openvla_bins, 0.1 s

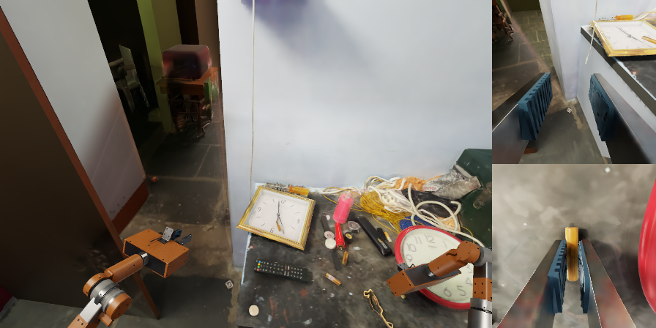R 486 395 737, -5 68 73, 97 -15 20, 9. L -207 236 768, 40 -9 91, 89 28 -36, 33. Base. Camera 774, 0 -80 -60

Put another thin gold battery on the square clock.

122 120 127 128 128 128 7 128 128 128 128 128 128 92 128 128 128
